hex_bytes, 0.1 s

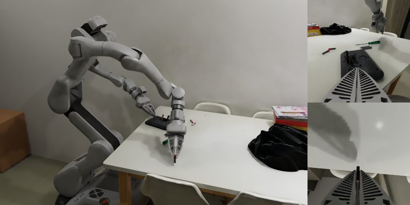R 106 786 1388, -8 68 -73, 99 0 -11, 8. L 1 802 1957, 55 40 -73, -80 1 -60, 0. Camera 838, 0 34 94, 100 0 0

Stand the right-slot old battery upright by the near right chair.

80B80681A7F57DB7F4FFF800800800800800800FFF
